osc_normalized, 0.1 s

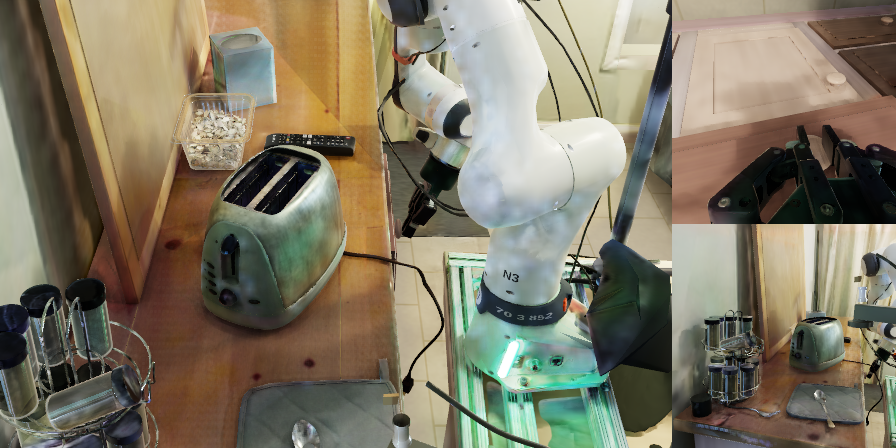R 159 -431 -182, 42 26 -87, -9 96 25, 21. Camera 213 959 874, 6 -80 -60, -100 -7 0

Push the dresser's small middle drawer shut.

[0.059, 0.005, -0.002, 0.003, -0.013, -0.004, 0.52]
